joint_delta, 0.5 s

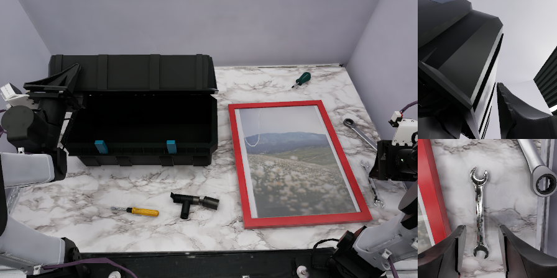R joints -46 84 43 -23 -22 -36, 238 -486 56, 55 -4 -83, -8 -100 0, 40. L joints 10 86 28 75 14 -95, 407 306 284, 96 -8 27, -27 2 96, 37. Camera -115 0 707, 60 -1 -80, -3 -100 -1

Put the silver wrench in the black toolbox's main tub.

R497497495497493490499 L500498500500500498499
